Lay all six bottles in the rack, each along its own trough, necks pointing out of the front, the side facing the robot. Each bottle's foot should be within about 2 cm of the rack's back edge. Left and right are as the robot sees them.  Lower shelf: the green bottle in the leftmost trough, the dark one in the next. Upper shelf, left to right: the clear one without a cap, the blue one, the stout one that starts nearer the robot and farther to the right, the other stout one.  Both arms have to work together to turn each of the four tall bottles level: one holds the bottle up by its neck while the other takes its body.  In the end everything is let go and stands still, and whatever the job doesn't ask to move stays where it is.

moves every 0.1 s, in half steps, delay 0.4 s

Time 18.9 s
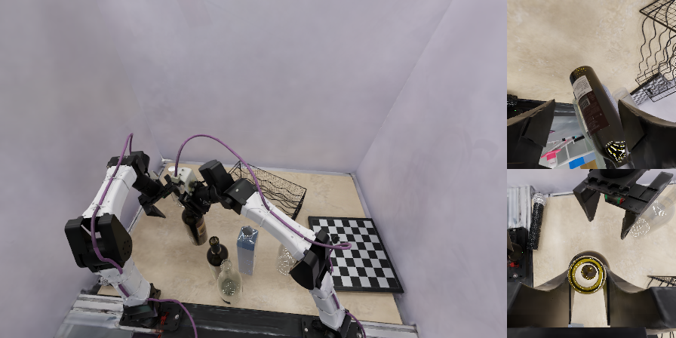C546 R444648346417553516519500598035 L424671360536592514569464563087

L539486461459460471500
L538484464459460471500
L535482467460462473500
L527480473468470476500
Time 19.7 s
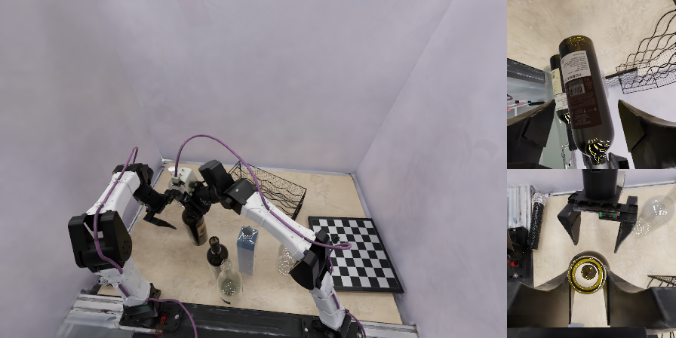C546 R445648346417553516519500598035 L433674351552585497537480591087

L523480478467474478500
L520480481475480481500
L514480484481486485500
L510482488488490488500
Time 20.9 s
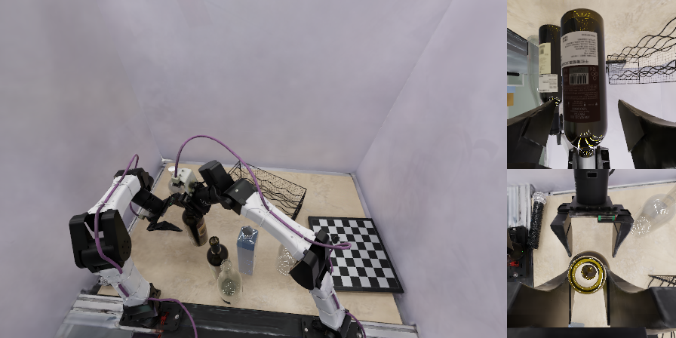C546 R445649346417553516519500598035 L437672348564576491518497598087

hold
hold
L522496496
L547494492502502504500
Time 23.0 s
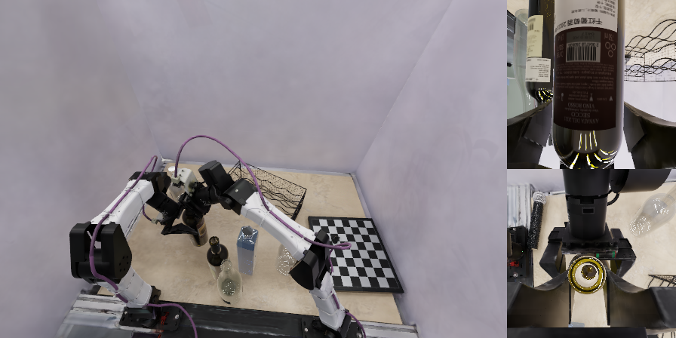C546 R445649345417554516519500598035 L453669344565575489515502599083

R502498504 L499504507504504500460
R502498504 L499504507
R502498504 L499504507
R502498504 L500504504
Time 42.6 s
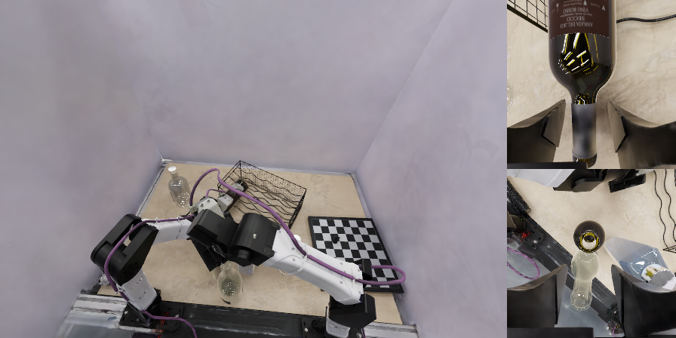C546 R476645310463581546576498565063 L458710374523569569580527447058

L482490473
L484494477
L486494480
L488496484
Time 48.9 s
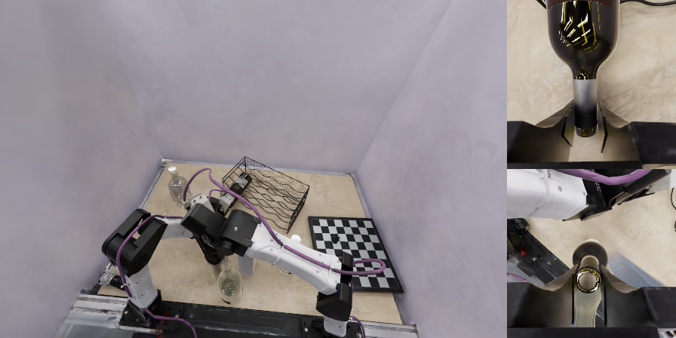C546 R467653320461579547576499564028 L460713378522566571583525450027

R521434516509454513490 L496494502501502506523
R509436513509450518490 L496494502501502506523
R496442506509450522490 L496494502503502505523
R492448502509452522490 L492500497499502507500
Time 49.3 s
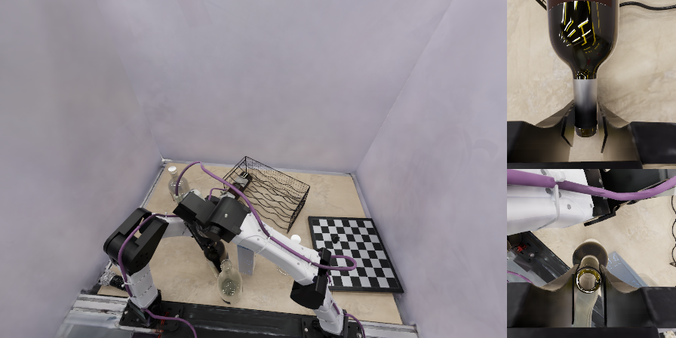C546 R465653323465585540572496570028 L461713380523566571584524451027

R491448500509466522490 L484496486496500506500
R492448497510476520490 L483486479496500506500
R491448495509486518490 L482470467
R494448496509492518490 L481450460
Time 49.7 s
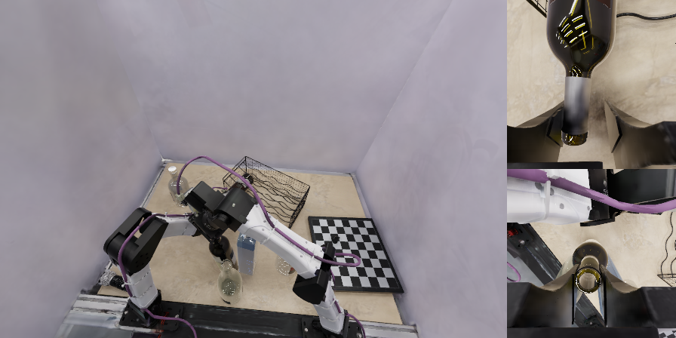C546 R467653326459586531557498582028 L462711381524565572584524451049

R496448497509494518490 L478436451
R496448497508496516490 L473436440
R496448497508496516490 L465456433488494503538
R496450497508498516490 L457474430479488502538
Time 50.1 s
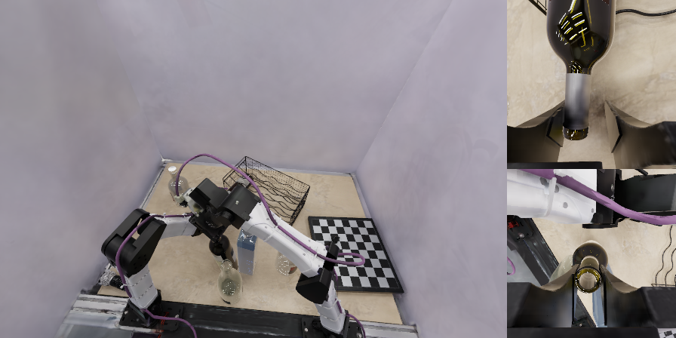C546 R467653327455585526548498588028 L462709380524566572583525450050

R498450501508500516490 L453496432470480497528
R498452501507500514490 L451508432463476492500
R501464502505502511490 L457506439458472487500
R499480503503502505490 L459496444458468483500
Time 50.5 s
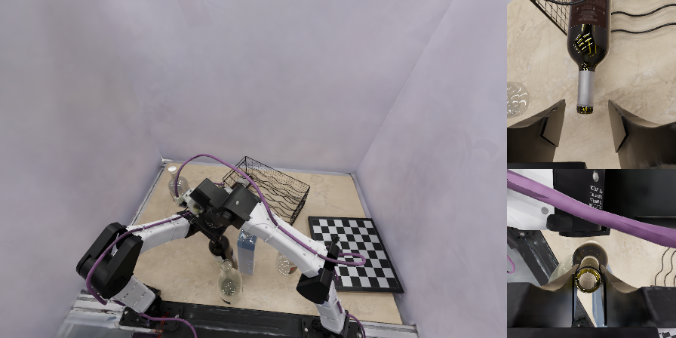C546 R467653326454585525546499589028 L462695376527562574583525450072

R497494504 L466490448458464478500
R495500504 L468494444455462477500
R497506504 L470498439453462476500
R497510504 L472500438451462477500
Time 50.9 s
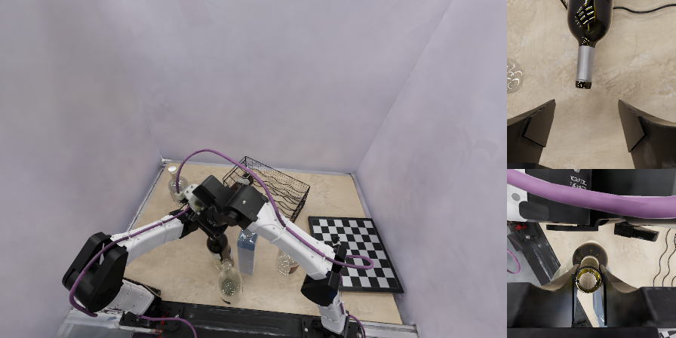C546 R467648326449581527546499589028 L458694368523571567587515454087

R498514501 L475500439451460477500
R498514501 L478498437449460478500
R498516501 L483498437449460478500
R498516501 L483500437447462479500
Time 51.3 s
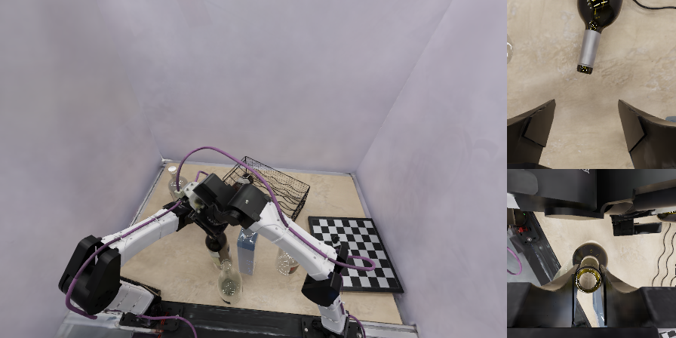C546 R466645326447580528546499589028 L455692364521579558594499467087

R498514501 L485504434444462481500
R498514501 L487506433442462482500
R498514501 L490502434442460482500
R500508500 L492498433442460482500
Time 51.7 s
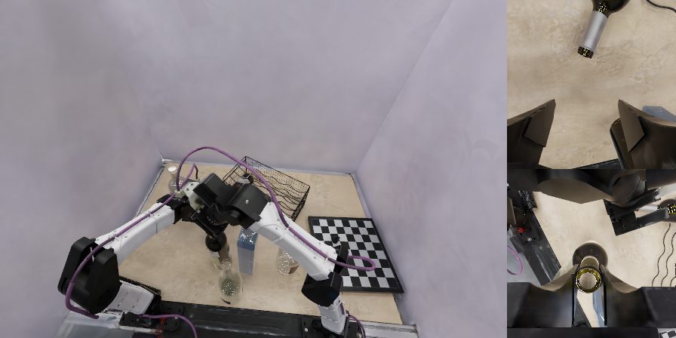C546 R466645326447580529546499589028 L453689359523585547597483485087

L494494434442460482500
R504498498 L496492433442460482500
R504498498 L499490434442462482500
L499486434440462482500
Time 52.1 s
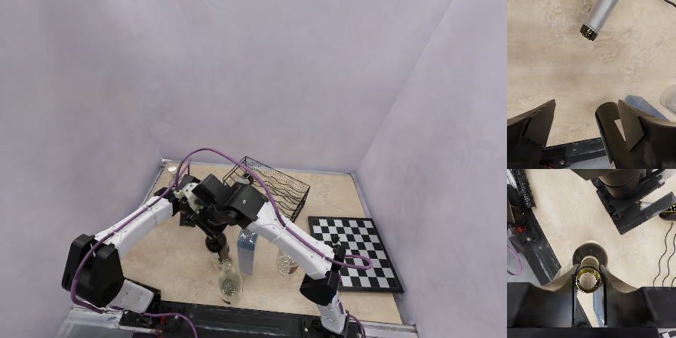C546 R466647326448581528546499589028 L453687354525591533596472505087

L500482436440462482500
L502480437440462482500
L504478436440460482500
L507476437438460483500
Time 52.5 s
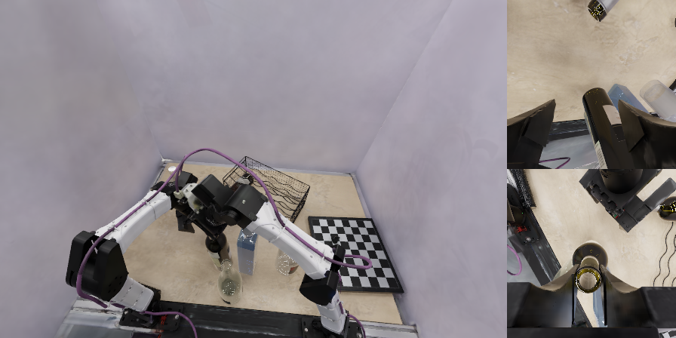C546 R466647326448581528546499589028 L453685349530594519590466526087

L508472438438460483500
L509470440438462482500
L509470440436462482500
L509468442436462482500
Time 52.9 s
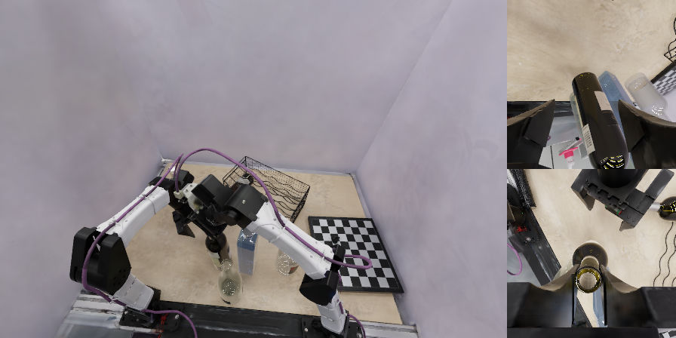C546 R466647326448581528546499589028 L454682345535593508583465544087

L512466443436462482500
L513464445437464484500
L510468453447472488500
R502496499 L509472455452476488500
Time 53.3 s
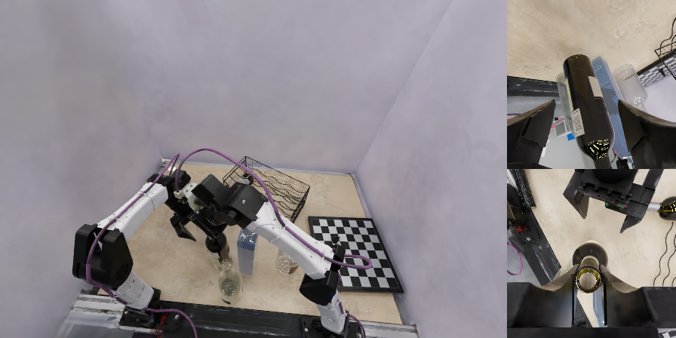C546 R466647326448581528546499589028 L455679341544590494569470565087

R502494499 L507474459455478491500
R502494499 L507474459455478491500
R502494499 L504478462459482493500
R500494500 L506480462459482493500
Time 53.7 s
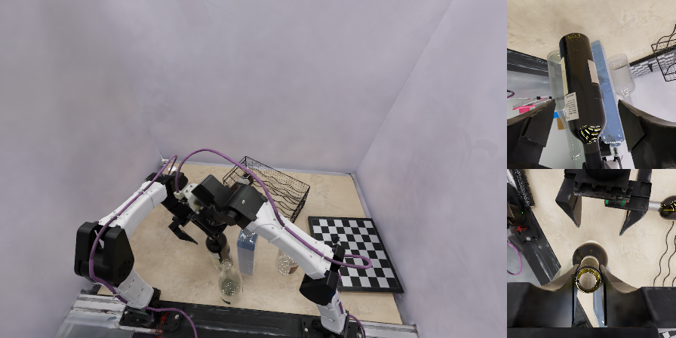C546 R466648326449581527546499589028 L457675337551585485558479579087

R500494500 L506480462459484493500
R500494500 L507480463461484492500
R500494500 L503484465464486495500
R500494500 L500488469469488495500
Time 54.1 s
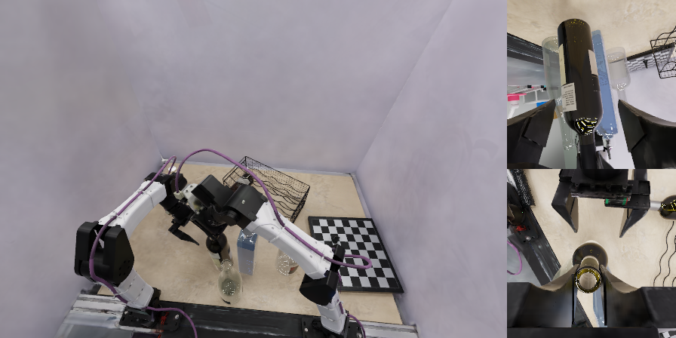C546 R466648326449581527546499589028 L459673336555581481552484584087

R500494500 L497492470470490499500
R500494500 L497494470472492498500
R500494500 L496494469473494500500
R500494500 L496494469473494500500
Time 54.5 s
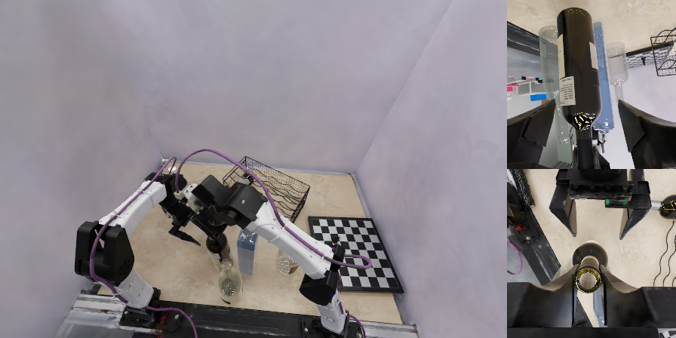C546 R466648326449582527546499589028 L460671335558578478549488587087

R500496500 L495496471475494499500
L497498475479496499500
L497500479485498501500
L499502485489500501500
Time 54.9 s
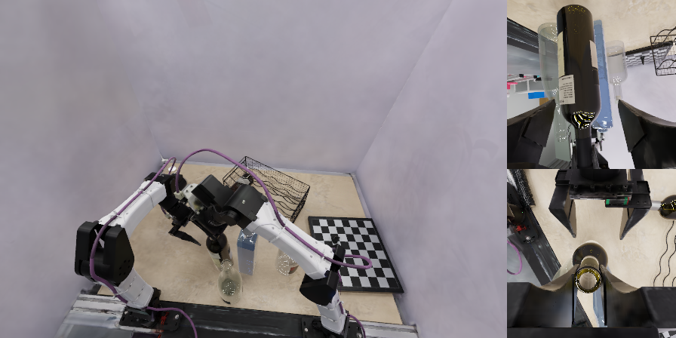C546 R466648326449581527546499589028 L460671334559578478548489587087

L500502491
L501502497
hold
hold
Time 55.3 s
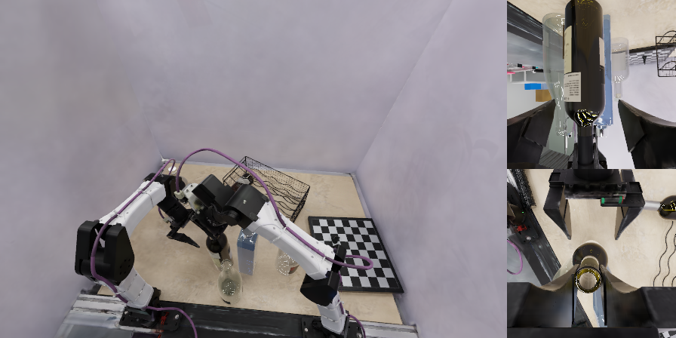C546 R466647326448581528546499589028 L460670332560575472545497589087

hold
L497506512509498500460
L493512526518496500460
L493518546530494501469
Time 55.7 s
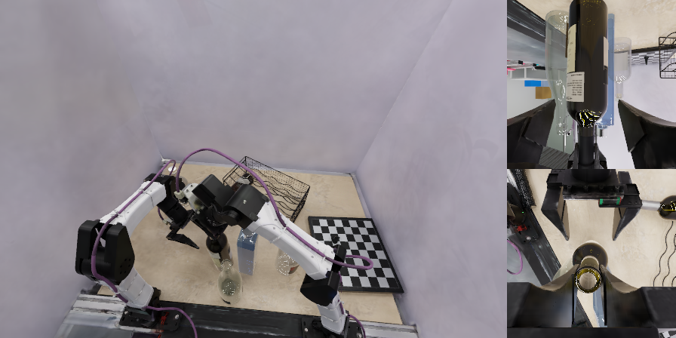C546 R466647326448581528546499589028 L459670331560574470545499589087

L494522561541492502500
L499524576552490501500
L503524583559490502500
L506520595566488503500
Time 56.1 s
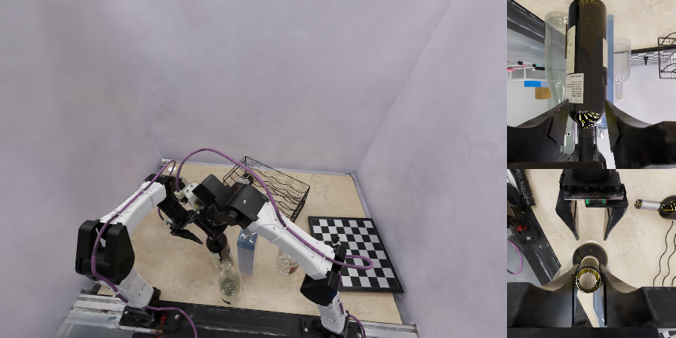C546 R466647326448581528546499589028 L459671331560575472544498590048

L511516604572488505500
L517514612573486504500
L521512616575486503500
L528506620575486503500
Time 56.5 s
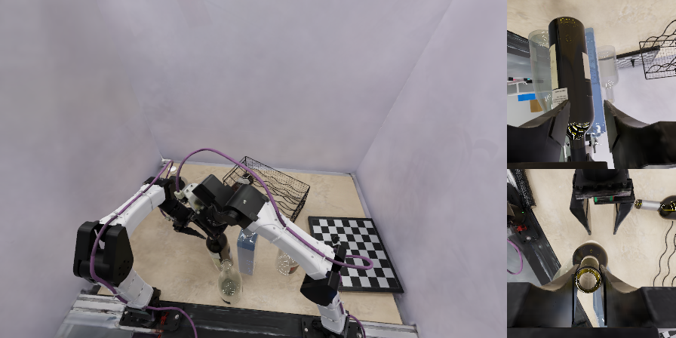C546 R466647326448581528546499589028 L460675339562577486540484590047

L531500623577484502500
L534490628581484503500
L535482630582482500500
L536472632584482499500
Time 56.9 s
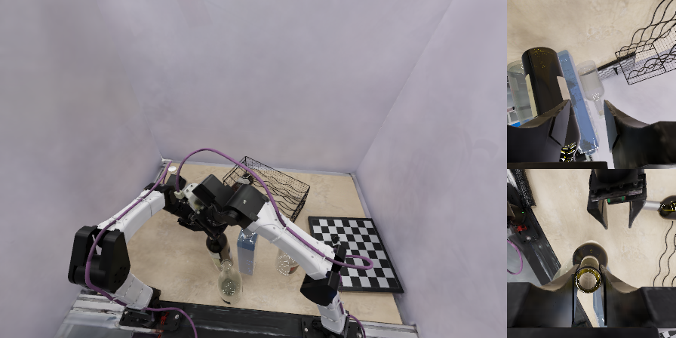C546 R466647326448581528546499589028 L462680349561578508536464586047

L536466632586482498500
L536462629583480497500
L537462626579480497500
L536464623573480495500
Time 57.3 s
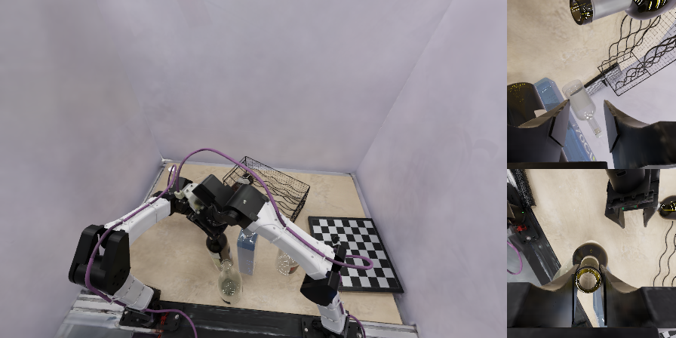C546 R466647326448581528546499589028 L467686360560575529532444577047

L536462618571480494500
L524456595558484496500
L522452587553484494500
L521450579547486495500
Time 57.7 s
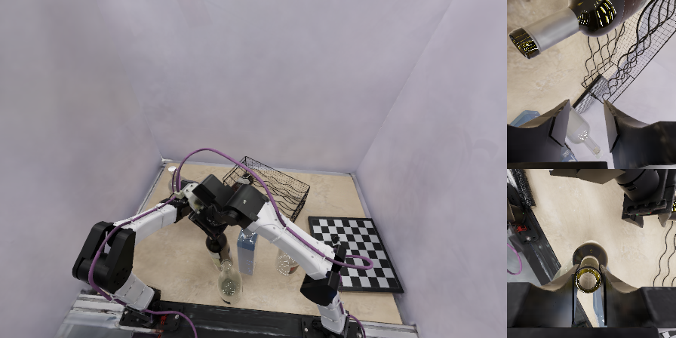C546 R466647326448581528546499589028 L472687372558564551529426561047

L522454576544488494500
L518456560538490495500
L517450558533490495500
L516444556533492495500
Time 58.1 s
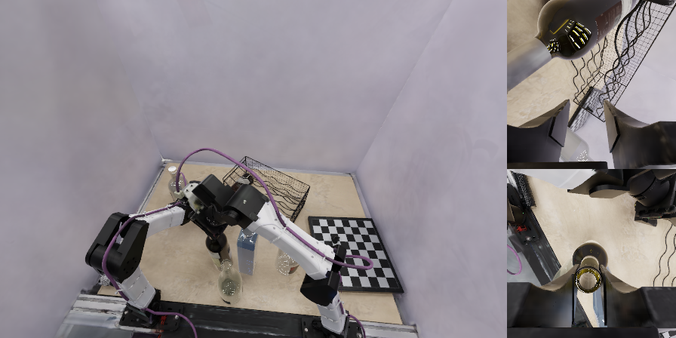C546 R466647326448581528546499589028 L476689381556555563526417549047

L517444558531492496500
L518446560529492495500
L519440562530492494500
L522432563532494493500
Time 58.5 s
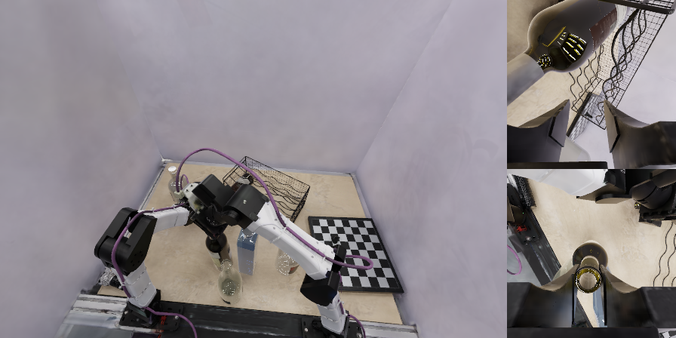C546 R466647326448581528546499589028 L478692385555552566525415546047

L521432561532494493500
L518432556530494494500
L514430551530494494500
L512430548530494494500
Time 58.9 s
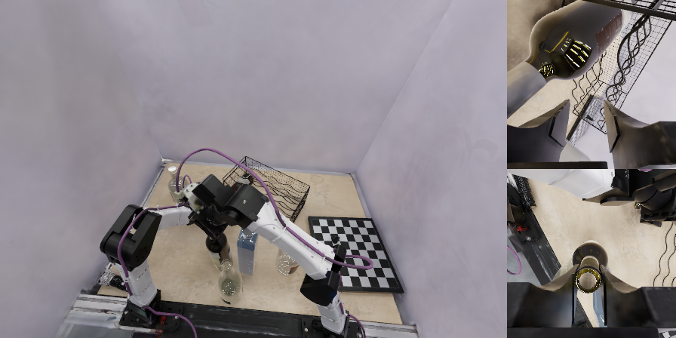C546 R466647326448581528546499589028 L479694386554553566526415547047

L511430546530494494500
L511430546530494494500
L511430546530494494500
L509434542529494495500
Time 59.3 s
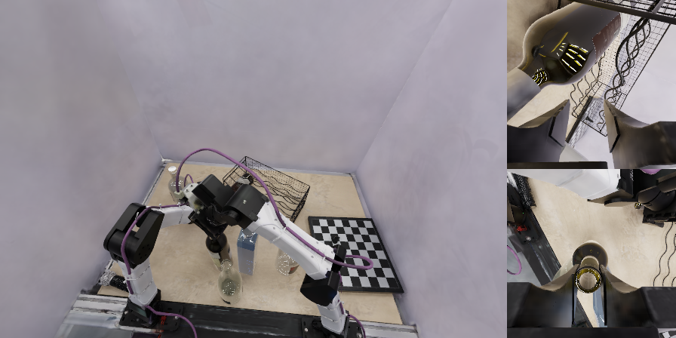C546 R466647326448581528546499589028 L480695388555552566526415546047

L507448532522496496500
L503468519514498497500
L500484509508498498500
L501492502
hold
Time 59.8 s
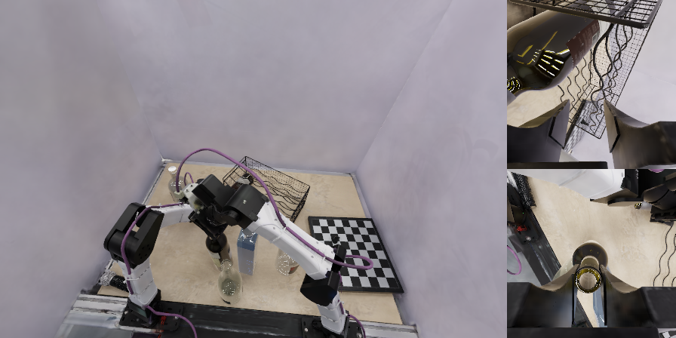C546 R466647326448581528546499589028 L481690391554547570524412541047

L500502496
L500502496
L500502496
L500504496
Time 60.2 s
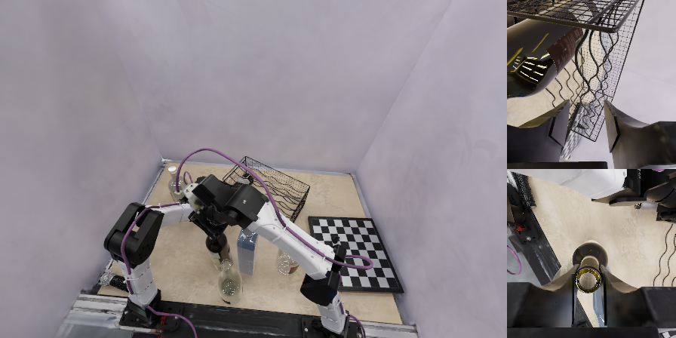C546 R466647326448581528546499589028 L482686394553541574522409535047

L500502496
L500502496
L498502496
L498504496
L498504496
L506506504
L512508512
L521510521500502500500
L527514529
L528518535
L528520535500502500500
L525514532
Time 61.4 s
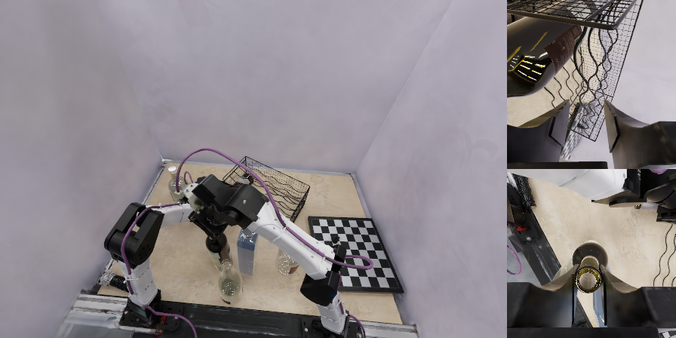C546 R466647326448581528546499589028 L483686394554541574522409535047

L522510532
L513512522
L508514516
L503514512500498500460
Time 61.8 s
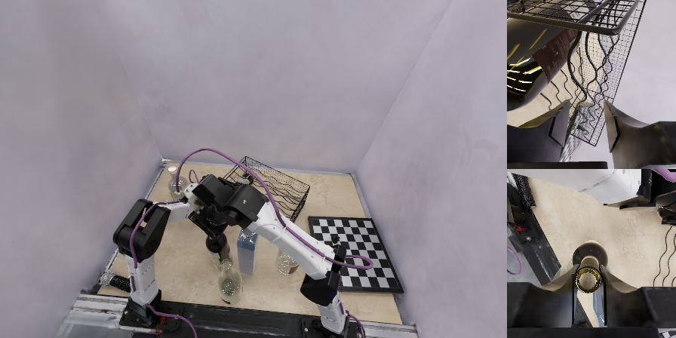C546 R466647326448581528546499589028 L487688398555541573523409534047

L503510512500498500460
L503508512502498499465
L504498513503498496488
L504498513502498495488
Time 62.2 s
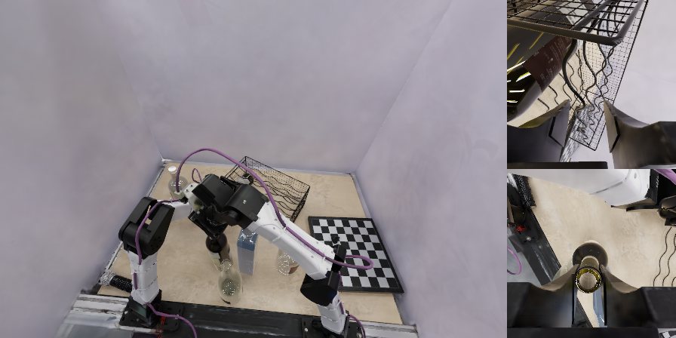C546 R466647326448581528546499589028 L489689399555541573523409534041

L504498513502498495488
L503498512
L502498508
L498498505
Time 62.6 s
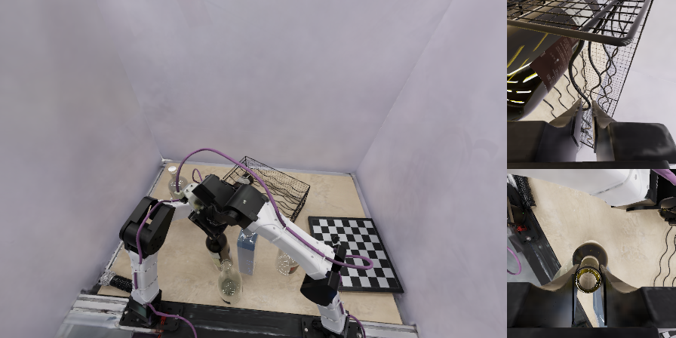C546 R466647326448581528546499589028 L488690399555542572525409534013

L497498504
L496492502
L498486501
L498482501
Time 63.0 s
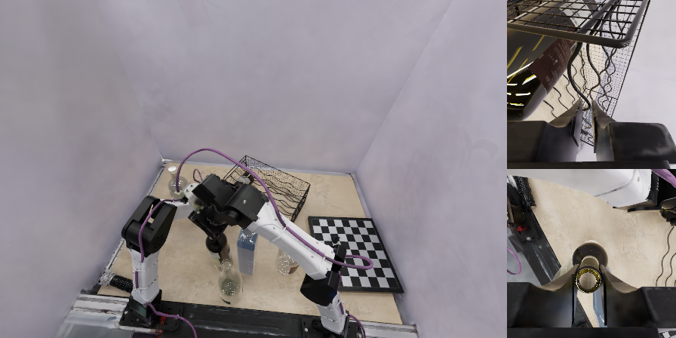C546 R466647326448581528546499589028 L489690401555540573524408532012

L500478500
L496478497
L496478495
L490480489
L488480484
L484482477
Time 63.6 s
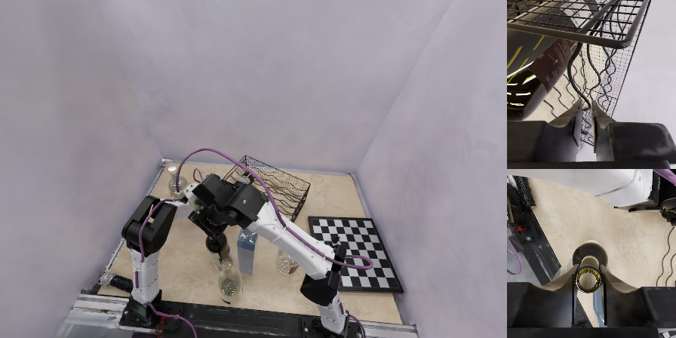C546 R466647326448581528546499589028 L489690401555541573524409533012

L481482469
L474484461
L470486457
L475486463
L476486465
L477486467
